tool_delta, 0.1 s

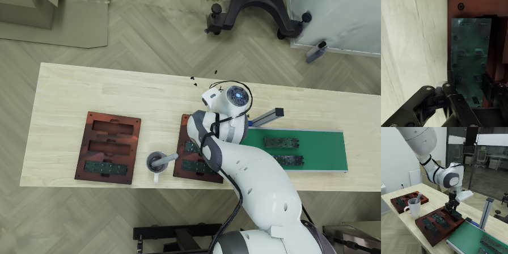R 252 947 224, 1 100 -1, -15 0 -99, 40. Camera 1004, 18 96 20, 98 -18 0

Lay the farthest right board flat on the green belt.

R498502500499499500460
